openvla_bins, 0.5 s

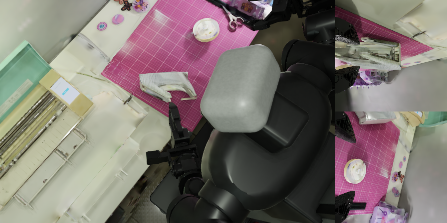R 269 -354 1117, -79 -7 61, 28 -93 25, 92. L 12 -12 1175, -22 -79 57, 3 -59 -81, 43. Camera 1216, 0 -27 -96

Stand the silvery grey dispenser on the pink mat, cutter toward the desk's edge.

128 128 128 128 128 128 255 119 100 150 128 128 127 119
